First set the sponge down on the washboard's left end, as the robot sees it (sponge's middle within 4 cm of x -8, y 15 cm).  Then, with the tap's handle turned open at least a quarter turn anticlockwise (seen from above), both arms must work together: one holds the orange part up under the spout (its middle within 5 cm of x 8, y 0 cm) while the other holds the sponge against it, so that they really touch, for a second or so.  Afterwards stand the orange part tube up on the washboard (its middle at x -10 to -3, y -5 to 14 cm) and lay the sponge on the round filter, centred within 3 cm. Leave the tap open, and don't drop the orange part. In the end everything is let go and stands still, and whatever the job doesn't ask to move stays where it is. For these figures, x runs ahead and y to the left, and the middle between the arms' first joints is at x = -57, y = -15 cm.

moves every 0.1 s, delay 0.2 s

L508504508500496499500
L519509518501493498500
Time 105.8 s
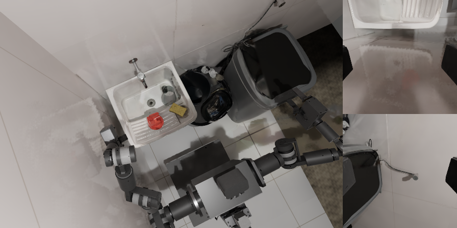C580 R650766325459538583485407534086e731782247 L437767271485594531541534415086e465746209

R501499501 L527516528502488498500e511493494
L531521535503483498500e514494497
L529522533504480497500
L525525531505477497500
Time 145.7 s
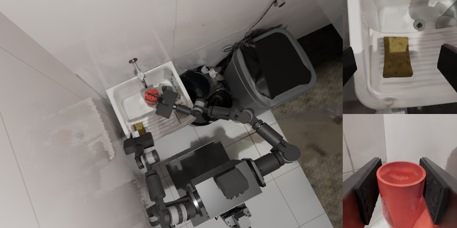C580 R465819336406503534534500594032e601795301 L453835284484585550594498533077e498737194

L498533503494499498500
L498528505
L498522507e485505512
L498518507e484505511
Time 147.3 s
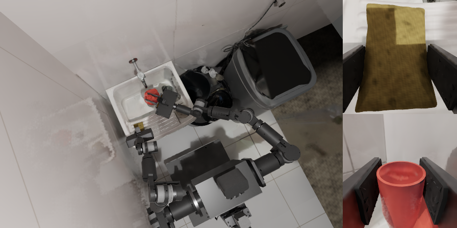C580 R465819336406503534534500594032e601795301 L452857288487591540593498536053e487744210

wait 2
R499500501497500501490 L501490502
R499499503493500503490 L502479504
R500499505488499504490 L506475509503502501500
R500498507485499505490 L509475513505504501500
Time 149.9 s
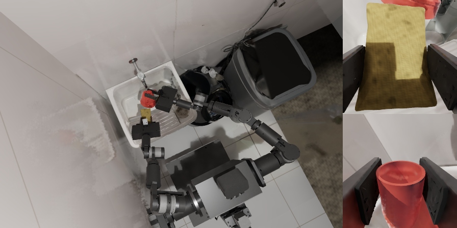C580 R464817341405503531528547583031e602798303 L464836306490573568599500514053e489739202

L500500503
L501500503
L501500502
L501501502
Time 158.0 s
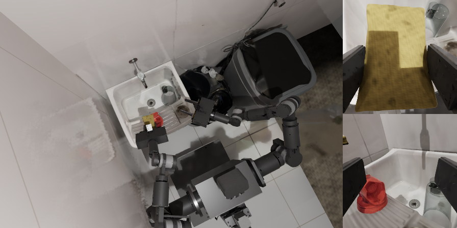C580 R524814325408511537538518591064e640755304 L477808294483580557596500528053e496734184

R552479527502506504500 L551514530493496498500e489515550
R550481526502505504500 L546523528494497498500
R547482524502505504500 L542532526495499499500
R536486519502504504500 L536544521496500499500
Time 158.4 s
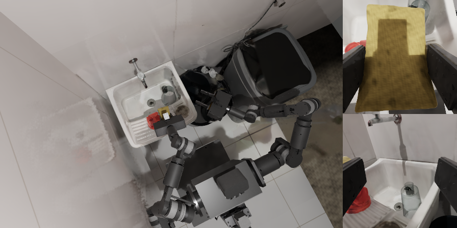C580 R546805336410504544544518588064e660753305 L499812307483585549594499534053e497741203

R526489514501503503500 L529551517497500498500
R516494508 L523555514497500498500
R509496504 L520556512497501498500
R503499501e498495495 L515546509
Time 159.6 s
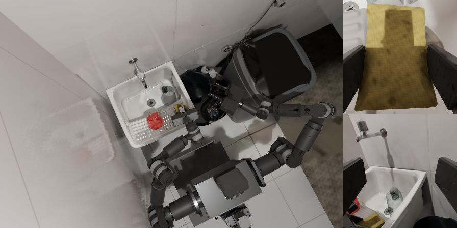C580 R558801343412500548548519586064e673752302 L518858320486590542594498535053e484774238

Re494495496 L501504500
L500502500500500500516
L500501500500500500516
L500500500500500500506
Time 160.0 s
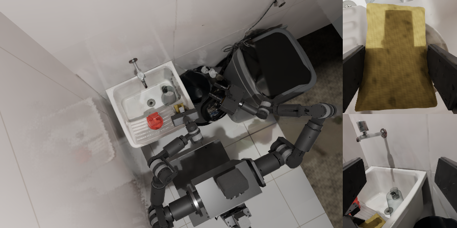C580 R558801343412500548548518586064e672751301 L518859321486589543594498535062e484776239

hold
hold
hold
hold
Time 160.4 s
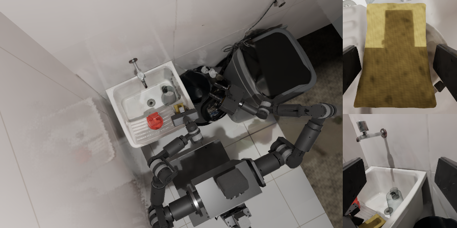C580 R558801343412500548548519586064e672751301 L518859321486589543594498535069e483776239

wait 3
L501491496
L501483492
L500476489
L500474488e504469483
L498469486503500501500e506460476
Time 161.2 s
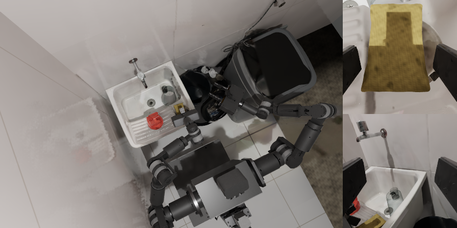C580 R558801343412500548548519586064e672751301 L518854318486590542594498534069e483771236

L496464483505500502500
L493456478506500503500
L491451474507499504500e505455458
L492456477506499504500e512458456
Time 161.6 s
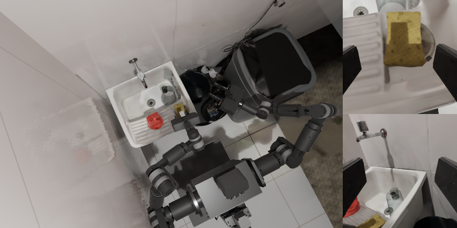C580 R558801343412500548548519586064e672751301 L517839310484587547594498535069e484757226

L493462482505499503500
L495475487504500502500
L498484492503500501500e510485478
L499492496e511491486
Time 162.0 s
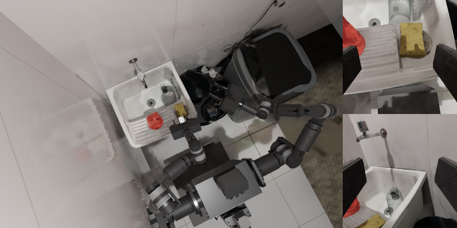C580 R558801343412500548548519586064e672751301 L514823302480582553593500536069e486744212

L500497499
hold
hold
hold
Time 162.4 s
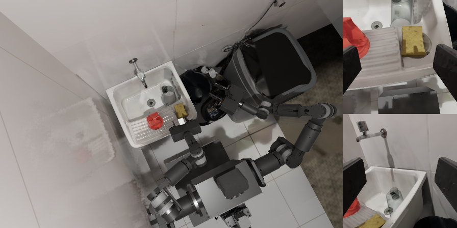C580 R558801343412500548548519586064e672751301 L514822300479581554593500536069e488741208

hold
hold
hold
hold
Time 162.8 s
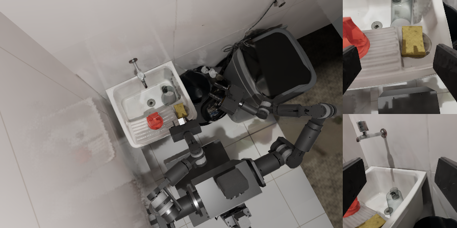C580 R558801343412500548548519586064e672751301 L514822300479581554593500536069e488741208

hold
hold
hold
hold
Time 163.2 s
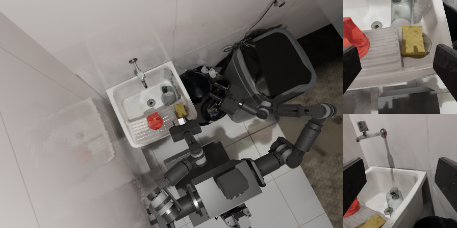C580 R558801343412500548548519586064e672751301 L514822300479581554593500536069e488741208

hold
hold
hold
hold
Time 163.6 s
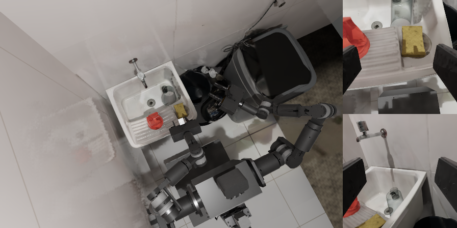C580 R558801343412500548548519586064e672751301 L514822300479581554593500536069e488741208

done
